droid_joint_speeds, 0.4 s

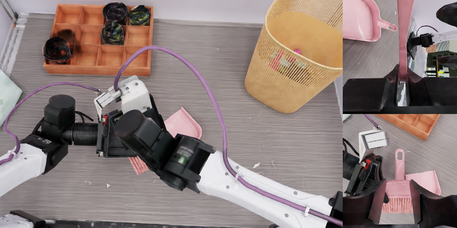R joints 62 91 76 -21 27 17, 266 57 220, 73 44 -52, 52 -85 1, 48. L joints -18 81 31 17 62 -34, 217 65 139, 9 -96 -25, -41 -26 87, 9. Camera 4 -33 863, 40 1 -92, 5 -100 2

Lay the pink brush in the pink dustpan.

[-0.01, 0.02, 0.01, 0.01, -0.02, -0.01, 0.45, 0.00, 0.00, 0.00, 0.00, 0.00, 0.00, 1.00]
